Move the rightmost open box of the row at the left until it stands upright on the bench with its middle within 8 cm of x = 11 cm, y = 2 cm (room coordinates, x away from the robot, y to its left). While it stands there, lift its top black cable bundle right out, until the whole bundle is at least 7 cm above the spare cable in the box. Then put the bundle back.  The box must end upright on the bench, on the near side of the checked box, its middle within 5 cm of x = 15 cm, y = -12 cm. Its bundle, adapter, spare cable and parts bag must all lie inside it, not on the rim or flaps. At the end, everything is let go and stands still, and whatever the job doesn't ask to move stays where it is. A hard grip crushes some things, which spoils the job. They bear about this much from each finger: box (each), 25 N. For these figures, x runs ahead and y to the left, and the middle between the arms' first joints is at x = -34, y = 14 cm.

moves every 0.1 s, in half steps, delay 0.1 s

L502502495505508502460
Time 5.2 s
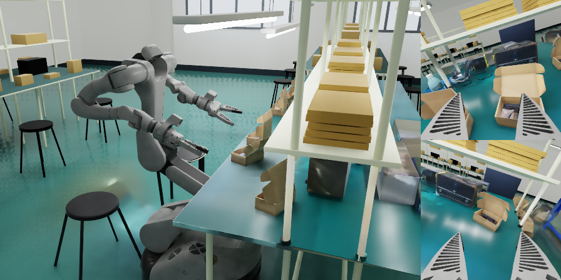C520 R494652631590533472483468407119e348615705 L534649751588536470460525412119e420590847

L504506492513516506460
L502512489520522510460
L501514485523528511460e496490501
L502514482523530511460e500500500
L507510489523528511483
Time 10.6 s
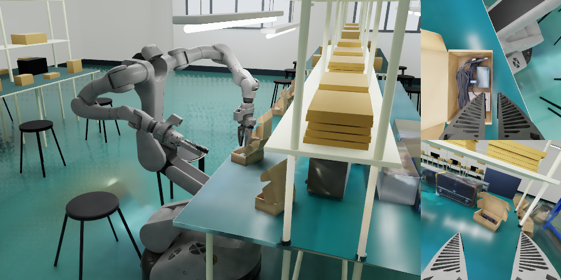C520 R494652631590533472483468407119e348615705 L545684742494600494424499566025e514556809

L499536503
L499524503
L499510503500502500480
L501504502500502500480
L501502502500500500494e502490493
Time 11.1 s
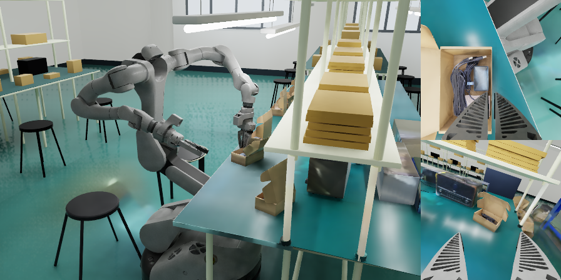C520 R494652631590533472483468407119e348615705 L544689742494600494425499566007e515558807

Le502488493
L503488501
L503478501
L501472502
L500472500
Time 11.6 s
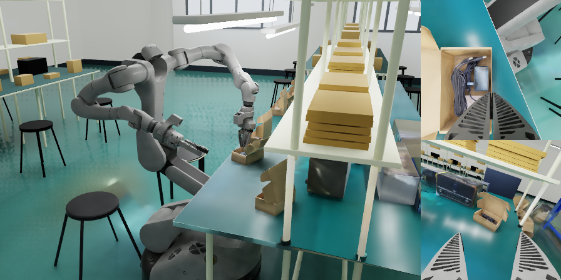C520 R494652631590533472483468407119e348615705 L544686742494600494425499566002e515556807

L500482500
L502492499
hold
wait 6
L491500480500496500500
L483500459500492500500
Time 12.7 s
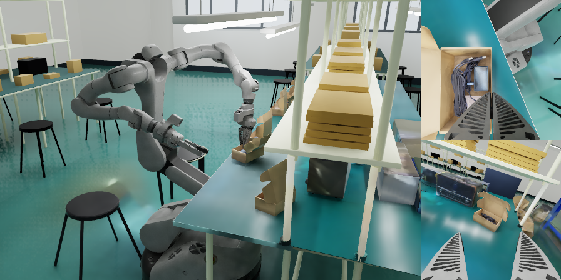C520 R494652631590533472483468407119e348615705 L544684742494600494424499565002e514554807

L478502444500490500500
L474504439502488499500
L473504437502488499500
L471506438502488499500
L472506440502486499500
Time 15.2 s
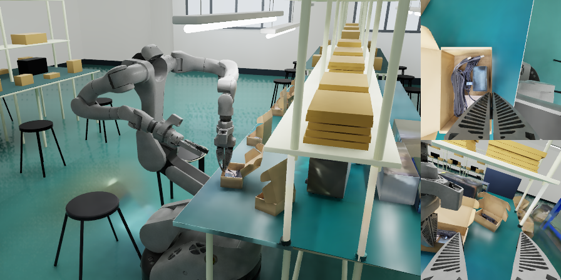C520 R494652631590533472483468407119e348615705 L514687667498600493401499514002e520569743

L501514496e491466486
L506498492497500499515
L504500492497500499515
L501502497498500501509e492474490
L502502499e489464487
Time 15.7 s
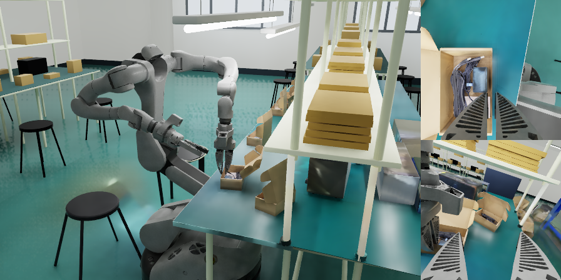C520 R494652631590533472483468407119e348615705 L513690667498600493401499514015e519565740

L507468489
L503448490
L506452500501504497500
L514458497501508496500e479438488
L514474491497520491500e476440485
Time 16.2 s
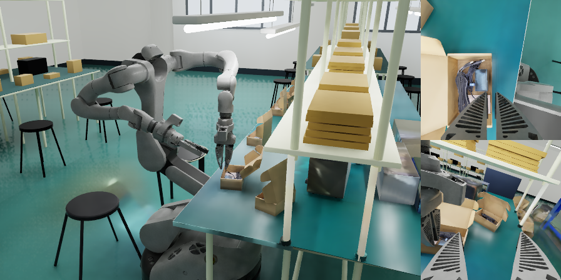C520 R494652631590533472483468407119e348615705 L514682666498600492401499516016e517557740

L516482479493530488500
L514494480495534487500
L514500485495534487500
L512502485496534489500
L512502485496536489500
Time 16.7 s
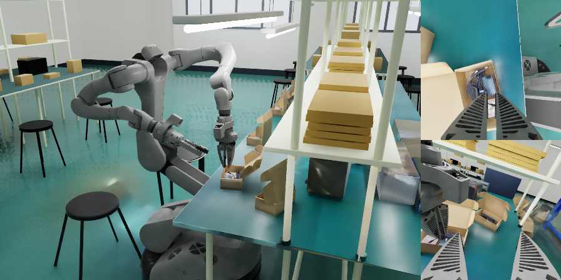C520 R494652631590533472483468407119e348615705 L518678661507599486411512544016e513547738

L514502485496536489500
L510502486496536489500
L512502485496534489500
L510504488496534489500
L511504490499536490500
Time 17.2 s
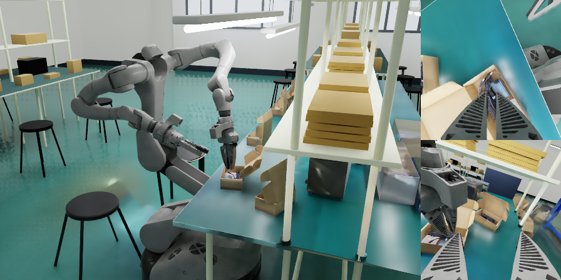C520 R494652631590533472483468407119e348615705 L522678656513597479428524566016e512544738

L511504494499532490500
L508504499500520494500e502496506
L505506502501518496500e504500505
L506508504501518496500
L505510507501518496500
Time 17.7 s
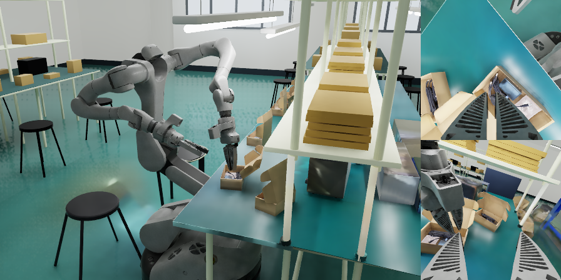C520 R494652631590533472483468407119e348615705 L525678651515595473447531579016e512543738

L506506506501516496500
L504506511502508499500
L506508511502510499500
L507508508503514497500
L508506510503512497500
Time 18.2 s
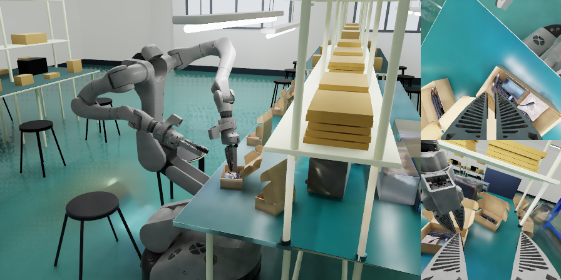C520 R494652631590533472483468407119e348615705 L526678649515594469459534584016e512543738

L507506512
L505508515
L504508516
L504508518
L501504510
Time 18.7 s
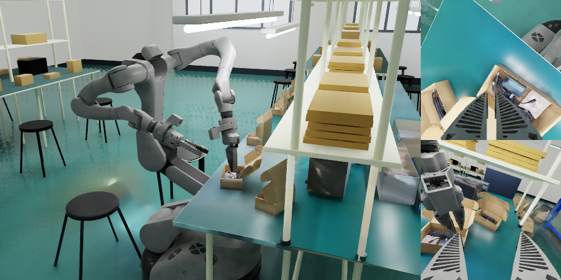C520 R494652631590533472483468407119e348615705 L527678650516594469461534586016e511543738

L500504506
L499502504
hold
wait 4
L506518498500494500500
L509536497500490500500
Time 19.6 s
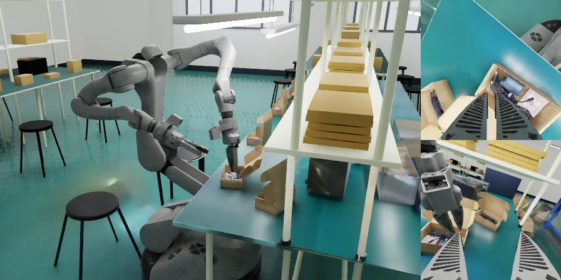C520 R494652631590533472483468407119e348615705 L527679651515594470461534586016e511543738

L511544494500492500500
L508542493
L509540488
L507540485
L503532486
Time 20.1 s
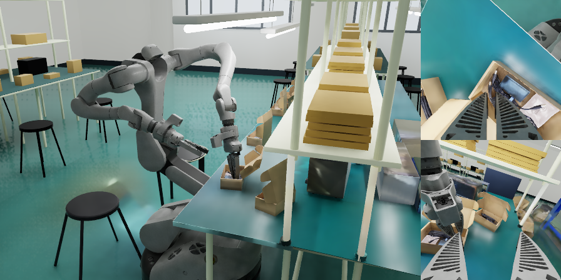C520 R494652631590533472483468407119e348615705 L529689649516594471457533584016e512550734

L502526489
L503520490
L501520491
L500514494500502500484
L500500500500500500500
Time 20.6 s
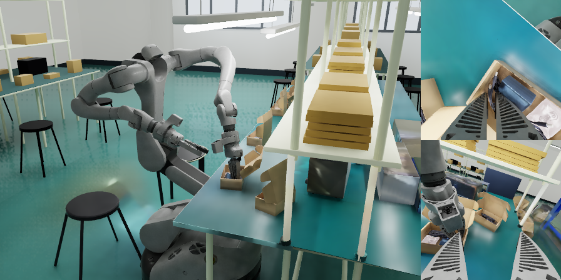C520 R494652631590533472483468407119e348615705 L530693647516594471457534584012e512555732

L500500500500500500509
L500498500500500500510
L500500500500500500509
hold
hold
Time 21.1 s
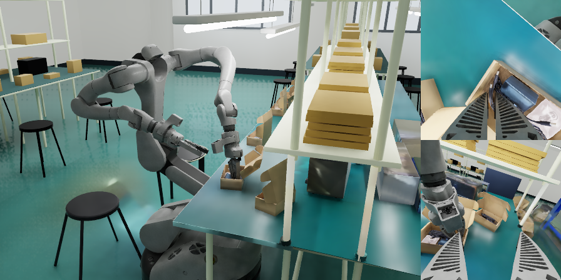C520 R494652631590533472483468407119e348615705 L530694647516594471457533584014e512555732

hold
L500498500500500500486
L500498500500500500486
L499498498500500500493
L499498498500500500494
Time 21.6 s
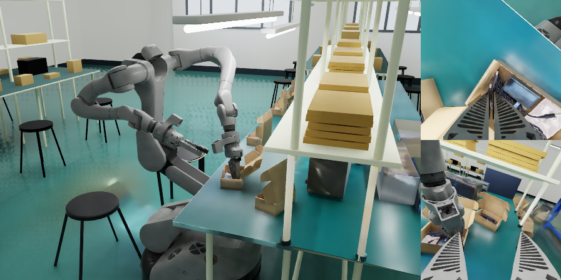C520 R494652631590533472483468407119e348615705 L530694647516594471457533584006e512554732

L501482497500500500494
L502466499500500500495
L502448499
L503436501
L504422501
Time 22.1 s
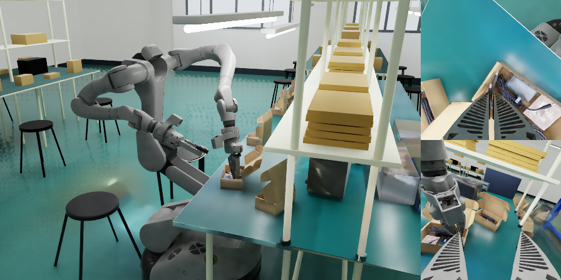C520 R494652631590533472483468407119e348615705 L529685647515594471457533584006e511549734

L506414500
L508424499e499460528
L506438500e501472527
L508468504
L507488502
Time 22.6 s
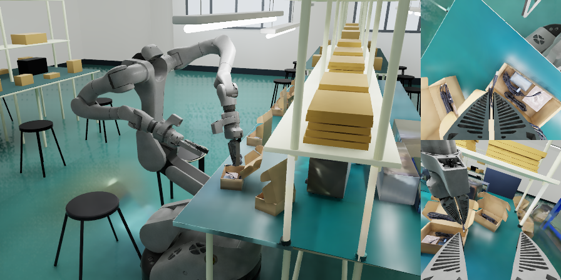C520 R494652631590533472483468407119e348615705 L529669647516594471457533584006e511540739

L504498501
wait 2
L501520502
L501542502
L501560502
L500564500
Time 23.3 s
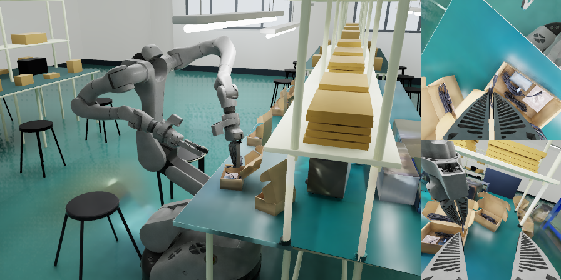C520 R494652631590533472483468407119e348615705 L530673647516594471457533584006e511542738

L498566501
L498566501
L500556500e512548492
L497548499e511542496
L498538501
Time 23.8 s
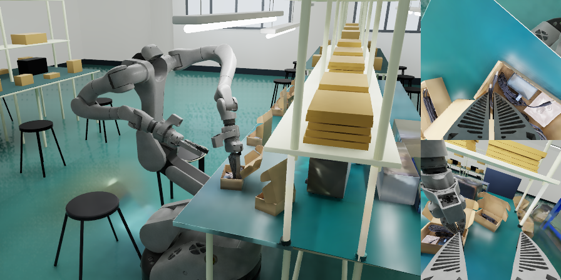C520 R494652631590533472483468407119e348615705 L530689647516594471457533584006e513553735

L500532500
L502518499500500500514
L500508500500500500510
L500502500500500500507
hold
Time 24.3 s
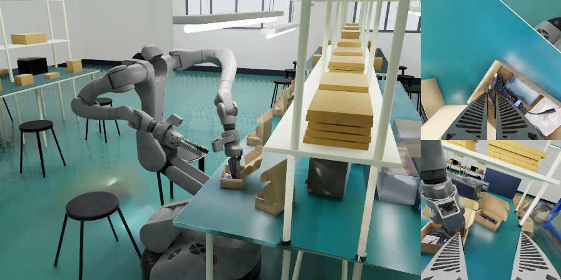C520 R494652631590533472483468407119e348615705 L530692647516594471457533584015e514556735

L496480506
L493456515
L491438522
L490434527
L491456522496488508500
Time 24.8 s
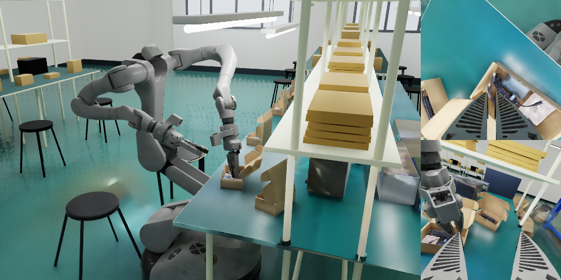C520 R494652631590533472483468407119e348615705 L528684650516594471457533584015e514551739

L492478520493476515500e523502547
L491492522492470520511e529520551
L487500528494468524511
L485502529494466524507
L486502526493468522500
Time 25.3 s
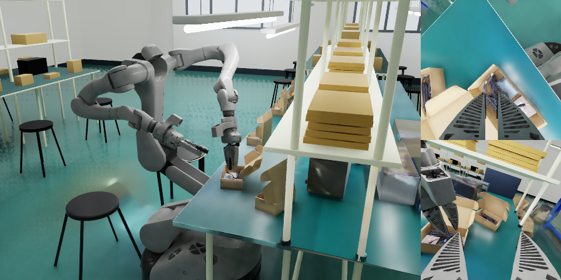C520 R494652631590533472483468407119e348615705 L524679656507594468433528568025e520550751

L484502527493468522500
L484500527492468524500
L485502529492468524500
L485502529494468524500
L485502529494468524500
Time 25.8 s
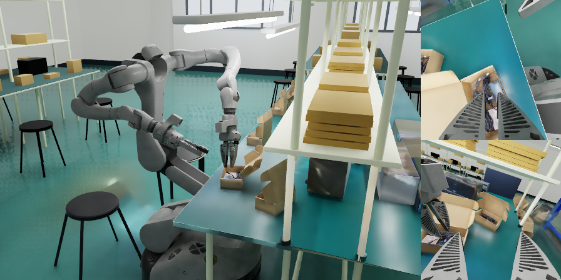C520 R494652631590533472483468407119e348615705 L519678662498592462412517545025e524556764

L486502526493470522500e510542562
L492504520496480512500e507534544
L490508520498484511500
L488502515496484512500
L492500513496484512500
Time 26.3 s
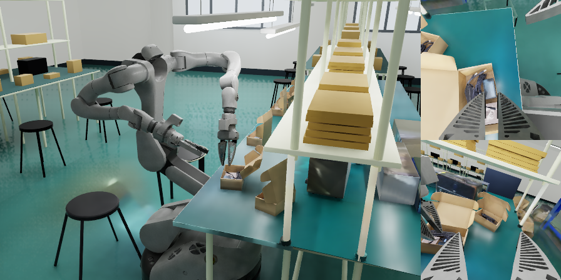C520 R494652631590533472483468407119e348615705 L517678666494590457404508529025e525562774

L491500512498486511500
L494500506498492507500
L494500506498492505500
L492500507496488508500
L492500507497488510500
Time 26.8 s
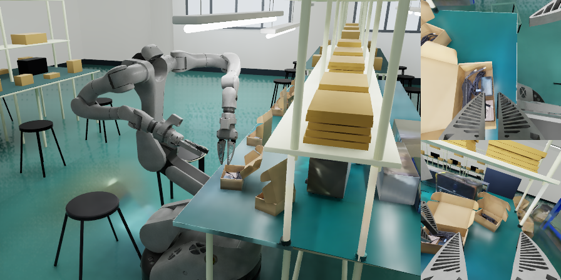C520 R494652631590533472483468407119e348615705 L515678669492589454402500517025e525565780

L495500504498494505500
L497498499
L497498497
L499498496
L499498496
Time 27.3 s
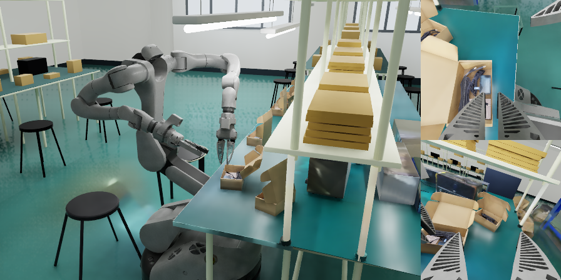C520 R494652631590533472483468407119e348615705 L514678670492588453401499515025e525566782

L499498496
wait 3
L497516499
L497534497
L500544500
L500542500
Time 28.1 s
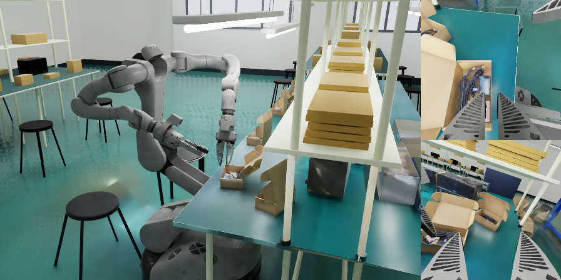C520 R494652631590533472483468407119e348615705 L514683668491588453401498515025e525569781

L501538502
L501536502
L501524502
L501512502502498499481
L503504503502498499481
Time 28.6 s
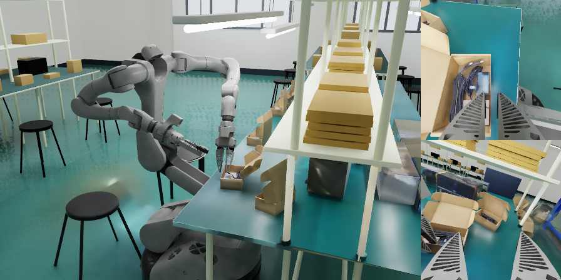C520 R494652631590533472483468407119e348615705 L514689668492588453401499514012e526573780

L501502504501500502494
L501502504e499508504
L503492503
L502482506
L499474503
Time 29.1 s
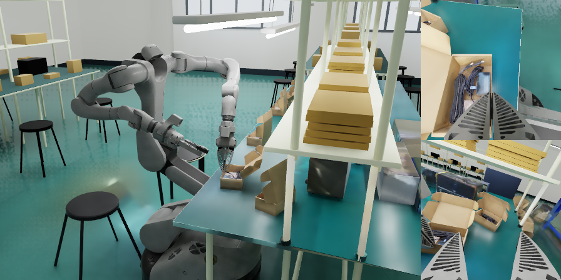C520 R494652631590533472483468407119e348615705 L514688669491588453401498514002e526573780

L502470499
L502480499
L502492499
hold
hold
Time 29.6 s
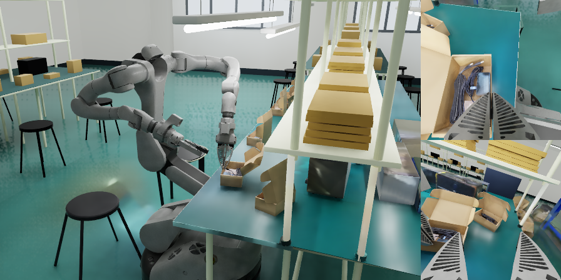C520 R494652631590533472483468407119e348615705 L514684669491588453401498514003e526571779

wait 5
L499498485500508500500
L499498468499516498500
L497500446499526498500
L493500432500534500500
L492498424500536500500
L493496422500536500500
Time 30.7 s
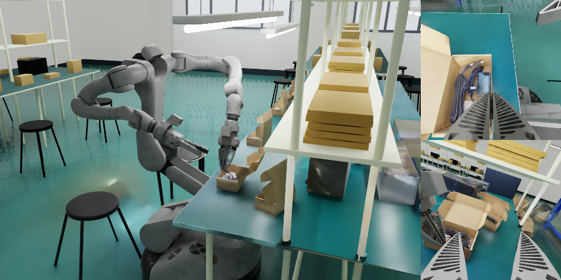C520 R494652631590533472483468407119e348615705 L514684657481588457407498537003e525570766

L492498424498536501500e484510408
L493500426497536499500e478518410
L489510445498528501500
L488514460498522501500
L492526477501512502500
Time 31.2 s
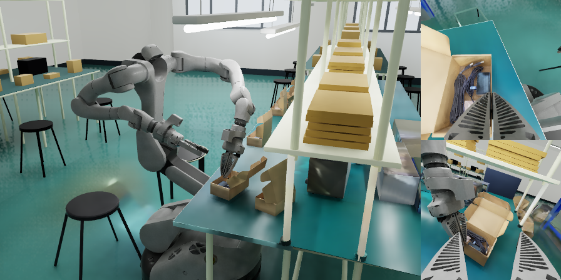C520 R494652631590533472483468407119e348615705 L514684643471588462419499559003e522571748

L492532484
L494526494
L496516499
L498508501500500500524
L498504501499500498524
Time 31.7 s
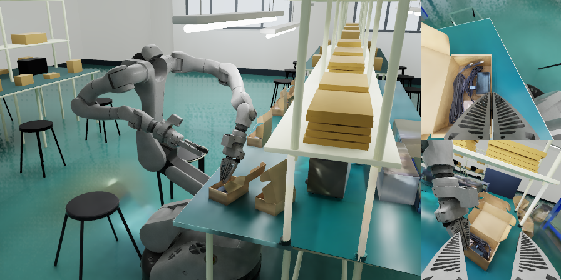C520 R494652631590533472483468407119e348615705 L513689640469588463421498561012e520574742

L498504501499500498514
L499504503
L501482504
L501460502
L504442505
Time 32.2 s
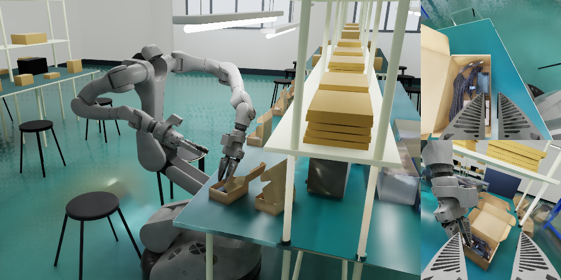C520 R494652631590533472483468407119e348615705 L513687640470588463421498562025e520573744

L506436511
L512440521500500500540
L515444529500500500540
L517446534500500500527e512478547
L517446536500500500509e511480549
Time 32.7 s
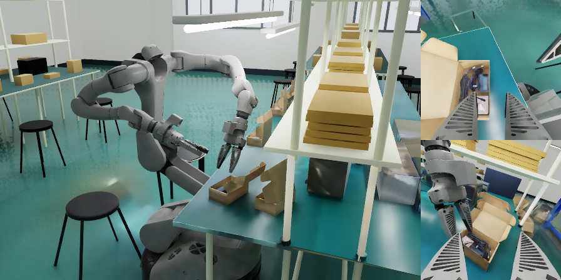C520 R494652631590533472483468407119e348615705 L516671646469588463422498562065e522564751

L517458536
L517462530
L510476516
L502490506
L496496501
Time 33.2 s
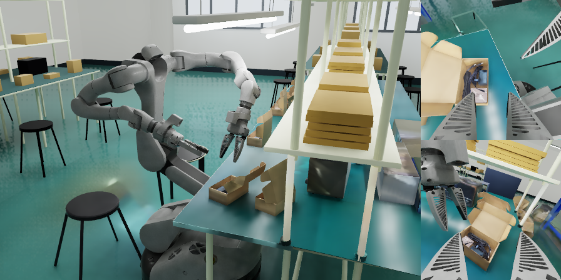C520 R494652631590533472483468407119e348615705 L519665652470588464421498562068e524560758

L497496499
L497498499
L497498499
hold
hold
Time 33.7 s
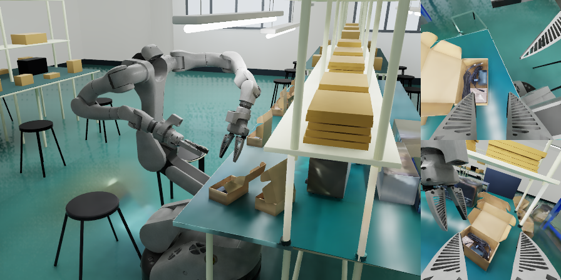C520 R494652631590533472483468407119e348615705 L519664652469588464421498562068e524560758

hold
hold
hold
hold
hold
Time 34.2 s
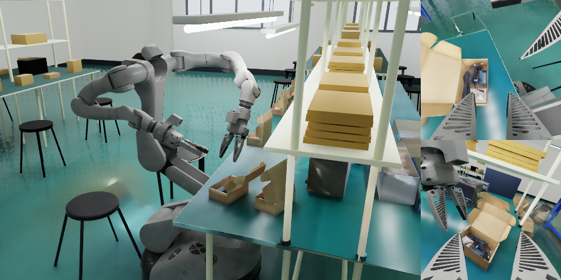C520 R494652631590533472483468407119e348615705 L519664652469588464421498562068e524560758

hold
hold
hold
hold
hold
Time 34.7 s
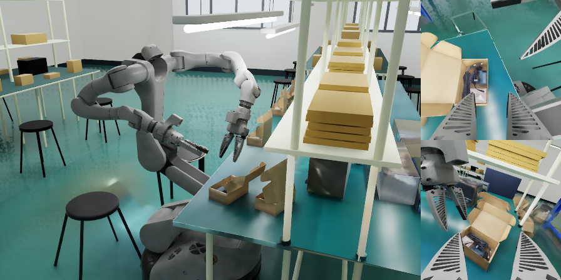C520 R494652631590533472483468407119e348615705 L519664652469588464421498562068e524560758

done
